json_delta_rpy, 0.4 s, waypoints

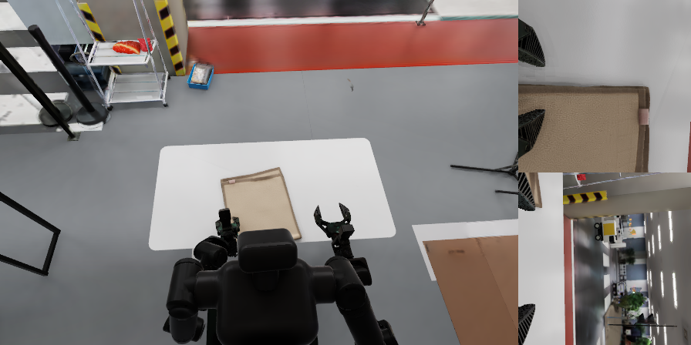R 415 -312 164, 99 9 -6, 9 -99 -6, 95. L 394 152 28, 70 11 -71, 17 -99 1, 51. Camera -142 33 1404, 50 -3 -87, -4 -100 1

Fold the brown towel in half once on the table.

{"right": {"rotation": {"roll": 0.0, "pitch": 0.0, "yaw": -0.1}}, "left": {"position": {"x": 1.9, "y": 0.3, "z": -11.4}, "rotation": {"roll": 0.3, "pitch": 0.0, "yaw": -0.3}, "grip": 0.53}}
